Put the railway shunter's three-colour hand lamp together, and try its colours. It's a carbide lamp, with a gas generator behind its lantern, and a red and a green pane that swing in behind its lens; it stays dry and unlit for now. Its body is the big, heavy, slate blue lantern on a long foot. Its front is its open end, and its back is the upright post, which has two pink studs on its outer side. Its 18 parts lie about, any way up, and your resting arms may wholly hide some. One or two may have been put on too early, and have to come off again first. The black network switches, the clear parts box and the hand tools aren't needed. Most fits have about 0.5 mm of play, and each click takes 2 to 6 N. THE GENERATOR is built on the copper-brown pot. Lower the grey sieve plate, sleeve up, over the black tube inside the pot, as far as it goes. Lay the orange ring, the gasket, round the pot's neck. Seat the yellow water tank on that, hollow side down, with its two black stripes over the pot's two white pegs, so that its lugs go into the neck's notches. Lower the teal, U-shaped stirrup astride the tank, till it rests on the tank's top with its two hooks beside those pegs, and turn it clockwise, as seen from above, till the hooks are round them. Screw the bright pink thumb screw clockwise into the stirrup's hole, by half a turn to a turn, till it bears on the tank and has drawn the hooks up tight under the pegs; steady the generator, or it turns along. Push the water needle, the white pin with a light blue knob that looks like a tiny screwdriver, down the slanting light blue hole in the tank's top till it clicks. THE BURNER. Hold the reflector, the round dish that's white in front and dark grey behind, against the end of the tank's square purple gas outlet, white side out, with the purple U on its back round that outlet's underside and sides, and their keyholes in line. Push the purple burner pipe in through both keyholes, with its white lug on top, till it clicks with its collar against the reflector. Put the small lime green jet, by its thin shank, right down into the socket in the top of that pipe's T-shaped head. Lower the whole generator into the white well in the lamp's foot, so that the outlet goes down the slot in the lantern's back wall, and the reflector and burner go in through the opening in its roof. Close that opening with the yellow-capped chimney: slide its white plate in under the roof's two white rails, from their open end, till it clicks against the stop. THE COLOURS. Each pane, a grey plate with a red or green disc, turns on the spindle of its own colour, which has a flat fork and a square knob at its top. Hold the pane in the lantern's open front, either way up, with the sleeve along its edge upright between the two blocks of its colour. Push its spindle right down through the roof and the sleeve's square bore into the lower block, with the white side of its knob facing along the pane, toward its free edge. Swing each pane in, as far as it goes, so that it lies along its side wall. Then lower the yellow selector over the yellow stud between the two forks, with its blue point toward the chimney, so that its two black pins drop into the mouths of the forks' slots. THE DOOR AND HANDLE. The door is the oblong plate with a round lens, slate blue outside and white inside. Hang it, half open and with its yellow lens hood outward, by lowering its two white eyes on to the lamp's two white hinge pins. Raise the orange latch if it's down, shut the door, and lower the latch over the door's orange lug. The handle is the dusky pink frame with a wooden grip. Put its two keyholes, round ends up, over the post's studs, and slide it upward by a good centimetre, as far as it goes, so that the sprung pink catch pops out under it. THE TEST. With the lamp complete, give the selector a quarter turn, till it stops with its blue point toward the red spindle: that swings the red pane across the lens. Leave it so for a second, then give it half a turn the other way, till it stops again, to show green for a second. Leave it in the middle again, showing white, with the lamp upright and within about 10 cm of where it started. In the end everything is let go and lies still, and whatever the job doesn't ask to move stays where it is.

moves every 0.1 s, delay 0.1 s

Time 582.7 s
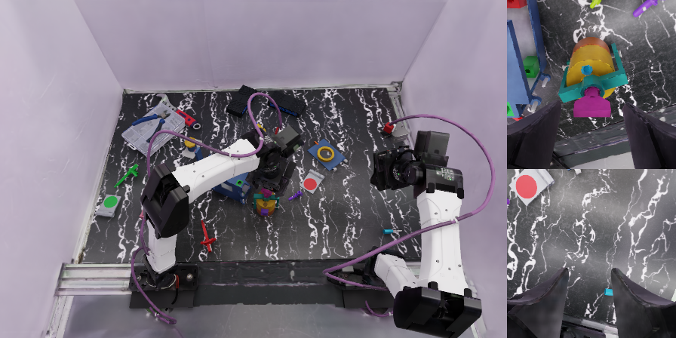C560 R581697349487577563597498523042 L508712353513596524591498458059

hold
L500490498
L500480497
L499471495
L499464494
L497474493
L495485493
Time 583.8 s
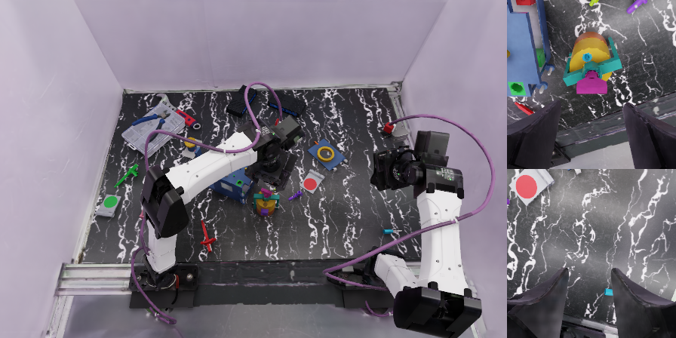C560 R581697349487577563597498523042 L508703353514596525591498458059

L499497497
L501498498
L501500498
L502501499
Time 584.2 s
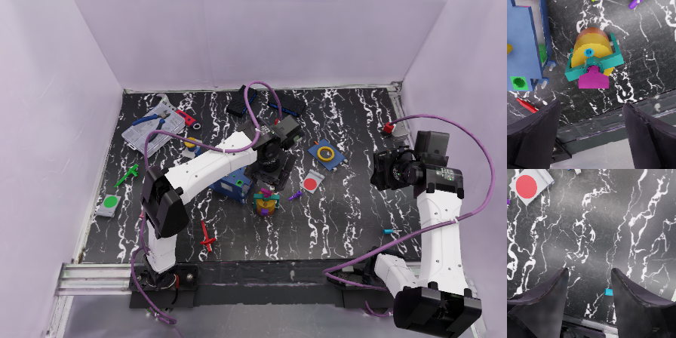C560 R581697349487577563597498523042 L507702352513596524590498457059

L501502500
L501502501
L500502501
L500502501
L500502501
L500502501
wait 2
R497502485496497494505 L500500499498492499471
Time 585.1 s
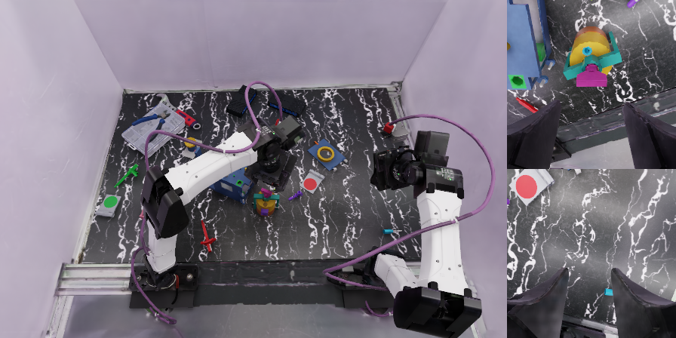C560 R581697349487577563597498523042 L507702352513596524590498457060

R494505470493494488505 L499499498496485498471
R496505471493495488500 L499499498496486498478
R499511466492492484500 L499500497495483497500
R505518464490492481500 L499501496494481497500
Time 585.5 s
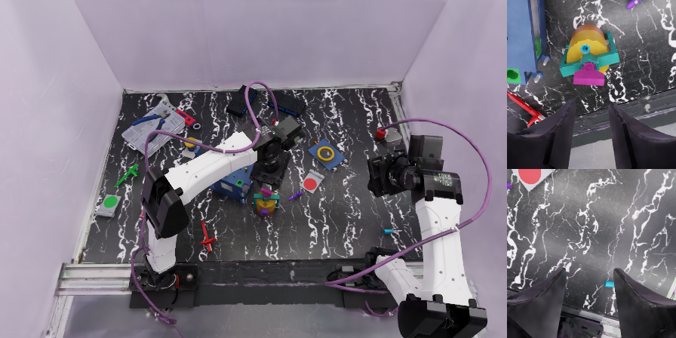C560 R579697345488579561596493528046 L507701352512596523594497465031

R506524462488489478500 L499502495493477497500
R506530461486487477500 L498503495492474497500
R512532465486487476500 L498504495491473497500
R514529468487486475500 L498505495491472497500
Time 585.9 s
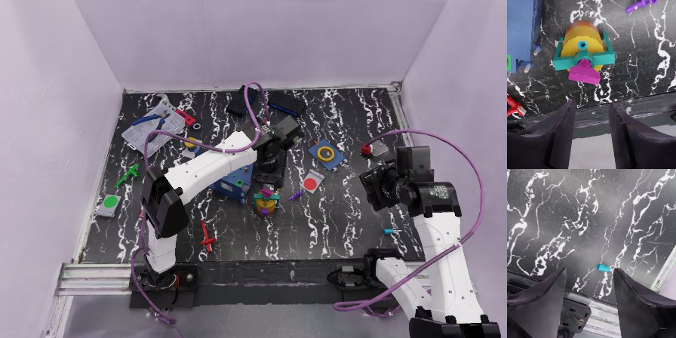C560 R579699335493583556588479542046 L508701351511597522599492486031

R515525474488484475500 L498506495491472497500
R515522477489483475500 L497507495491472497500
R515519480491482475500 L496508495490472498500
R515517482492482476500 L495510494490472499500
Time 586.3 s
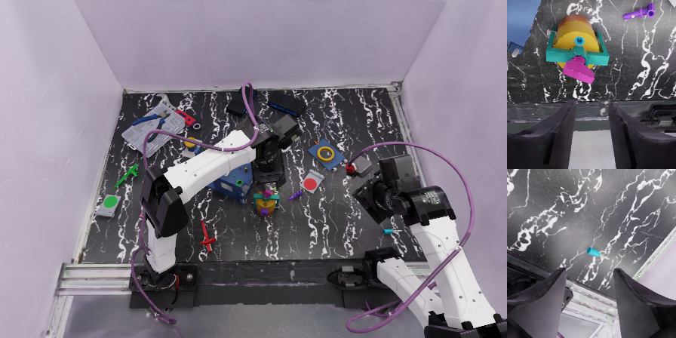C560 R581703330499587550576468556046 L509701351510597520599488508031

R514515485493481476500 L494509495490472499500
R514513488494481476500 L494510494490472499500
R513511492494480476500 L493510494490472500500
R512509494495480476500 L493509495490472500500
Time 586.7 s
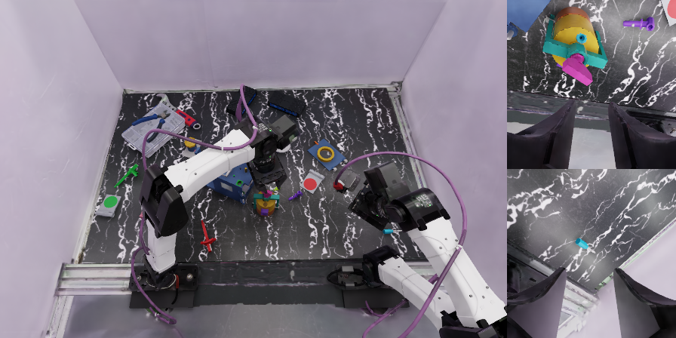C560 R583705328505588547553458573046 L509703352508598517592486537031

R511508496495480477500 L493508496490472500500
R509508498495479476500 L493508496490471500500
R507507499495479476500 L491510496490471500500
R505506501496478476500 L491510495490471501500
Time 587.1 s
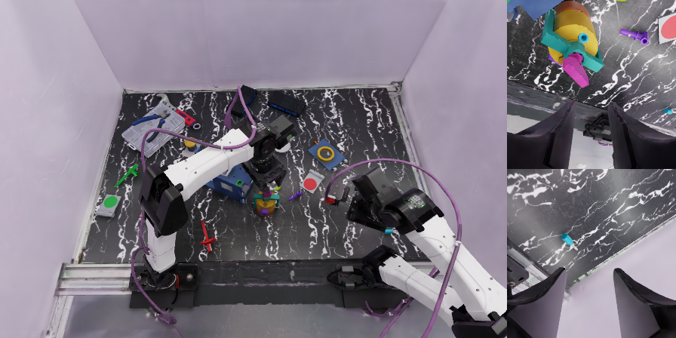C560 R583705329508588547529453583046 L509704353507599514579486560031

R503504502497478477500 L491510495490472501500
R502503503498478478500 L492508497491472501500
R499502504498478478500 L490510497491472501500
R497502506499478477500 L489512497491471501500
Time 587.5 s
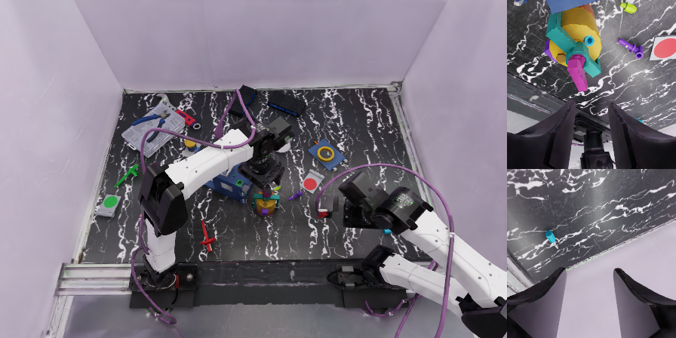C560 R580704332509587548502451587046 L508706354505599510561489578031

R493501507499477477500 L489510496492479502500
R490499508500477478500 L492506496494486501500
R486498508501477479500 L494501496496493500500
R482495509502477481500 L494501495496496500500
